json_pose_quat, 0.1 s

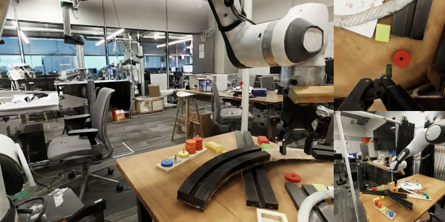R 633 -133 86, 1 -3 -100, -70 71 -3, 52. Camera 68 -301 305, 62 76 -21, 77 -64 -2
{"arm": {"position": [0.633, -0.133, 0.086], "rotation": [0.002, 0.378, -0.926, 0.016], "gripper": 0.052}}

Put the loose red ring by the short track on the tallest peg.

{"arm": {"position": [0.642, -0.134, 0.058], "rotation": [0.001, 0.398, -0.917, 0.000]}}
